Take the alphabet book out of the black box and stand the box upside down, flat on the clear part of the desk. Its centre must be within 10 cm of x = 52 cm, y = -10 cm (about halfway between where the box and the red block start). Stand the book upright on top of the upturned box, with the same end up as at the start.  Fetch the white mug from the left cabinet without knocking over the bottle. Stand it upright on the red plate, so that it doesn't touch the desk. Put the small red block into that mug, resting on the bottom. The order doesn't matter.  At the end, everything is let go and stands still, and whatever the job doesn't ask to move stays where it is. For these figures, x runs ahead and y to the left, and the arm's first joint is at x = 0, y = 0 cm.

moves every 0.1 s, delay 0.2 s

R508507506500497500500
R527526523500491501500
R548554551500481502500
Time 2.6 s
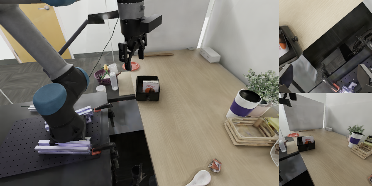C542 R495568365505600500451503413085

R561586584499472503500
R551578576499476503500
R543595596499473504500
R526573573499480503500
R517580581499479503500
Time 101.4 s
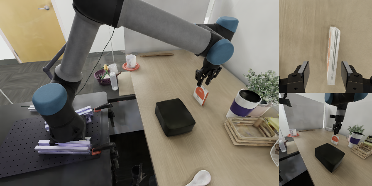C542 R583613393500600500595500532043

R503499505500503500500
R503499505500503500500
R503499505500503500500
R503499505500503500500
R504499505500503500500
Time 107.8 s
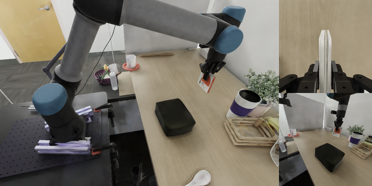C542 R585604395500600500597500526013

hold
R499501499
R498501497500497500490
R495500493500494500490
R492499489500490500490
R488498484500486500490
R485498480500481500490
R481497476500477500490
R478497472500474500490
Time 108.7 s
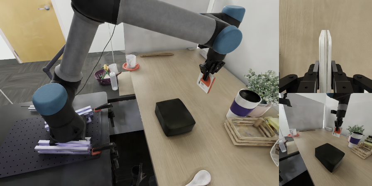C542 R583604392500600500594500535013

R474497470500471500490
R471498467500468500490
R468498466500466500490
R466499465500464500490
R463499465500462500490
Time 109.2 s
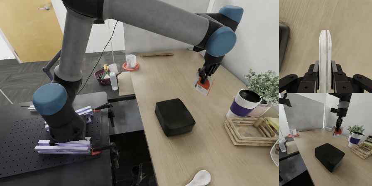C542 R576603384500600500580500560013

R461500465500461500490
R460501466500460500490
R459502467500460500490
R458503468500461500490
R458504470500462500490
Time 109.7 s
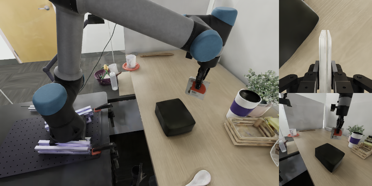C542 R565602374500600500549500587013

R459505472500463500490
R460505474500464500490
R462506476500466500490
R464506479500469500490
R467506482500472500490
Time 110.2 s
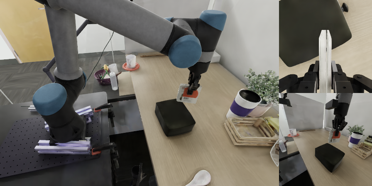C542 R553603366500600500512500599013

R470506484500475500490
R475505487500479500490
R480505490500483500490
R485504492500488500490
R490503495500493500490
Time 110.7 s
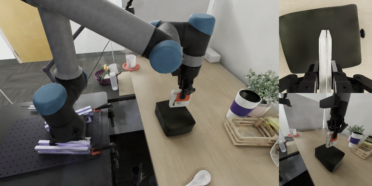C542 R544604361500600500485500599013

R494502496500496500490
R497502498
R498502498
R499502499
R499502499
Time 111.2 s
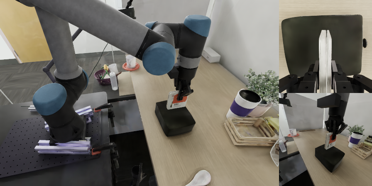C542 R542605360501600500479500598013

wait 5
R500502500
R500505500
R500507500
R500507500
R500507500
R500508500
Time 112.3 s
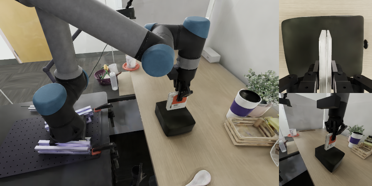C542 R541606359501600500479500598013

R500508500
R500508500
R500507500
R500507500
R500507500
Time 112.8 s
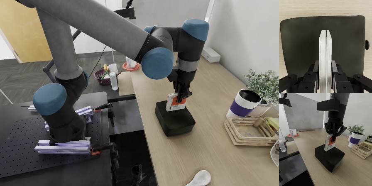C542 R541608359501600500479500598013

R500506500
R500506500
R500506500
R500506501
R500506501
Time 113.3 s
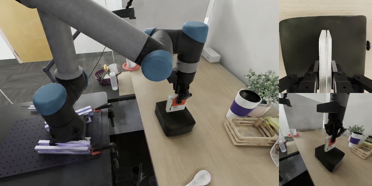C542 R541609359501600500479500598013

R500505501
R500505501
R500505500
R500505500
R500505501
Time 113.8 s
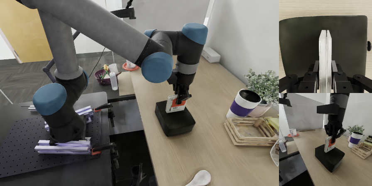C542 R541610359501600500479500598013

R500506501
R500505501
R500504501
R500503501
R500502501
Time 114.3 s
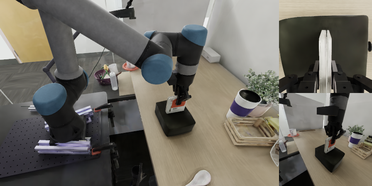C542 R541611359501600500479500598013

hold
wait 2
R500501500500500501540
R500500500500500501540
R500500500500500501540
R500500500500500501540
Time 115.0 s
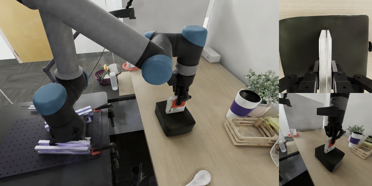C542 R542612359501600500479500598013

R500500500500500500540
R500499500500500500540
R500492500500500500536
R500486500500500500532
R500481500500500500529
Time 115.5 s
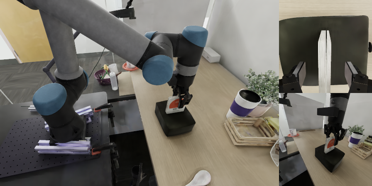C542 R541612359500600500479500598056

R500477500500500499519
R501474500500500499505
R501473500
R501473500
R500472500
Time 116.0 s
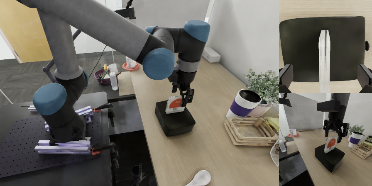C542 R541607359499600500479500598085

R500478500
R500478500
R500477500
R501478500
R501483500
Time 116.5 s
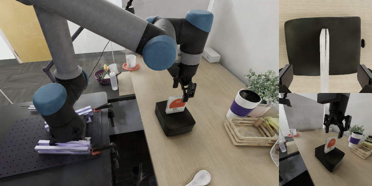C542 R541600359499600500479500598085

R501487500
R500492500
R500494500
R500496500
R500497500
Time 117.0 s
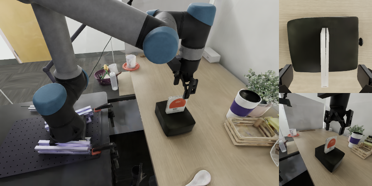C542 R541597359499600500479500598085

R500497500
R500498500
hold
hold
hold
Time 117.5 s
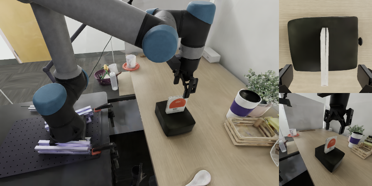C542 R541596359500600500479500598085

hold
hold
hold
hold
hold
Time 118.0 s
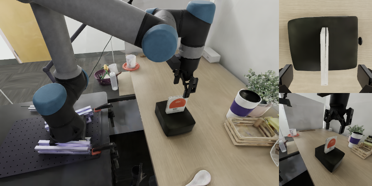C542 R541596360500600500479500598085

hold
hold
hold
hold
hold
